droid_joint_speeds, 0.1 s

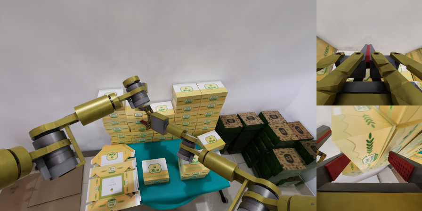R joints -69 110 -131 42 -43 5 -34, 661 106 294, 64 72 -26, -34 -3 -94, 82. L joints -141 -109 150 -47 4 67 -69, 758 103 381, 70 1 -72, 9 -99 7, 0. Torso joints 17. Base. Camera 62 -2 953, 71 1 -70, 1 -100 0

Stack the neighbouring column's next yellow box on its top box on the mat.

[-0.04, -0.04, -0.06, 0.08, 0.00, -0.03, 0.03, 0.00, 0.00, 0.00, 0.00, 0.00, 0.00, -0.01, 0.00, 1.00, 0.000, 0.000, 0.000, 0.00]
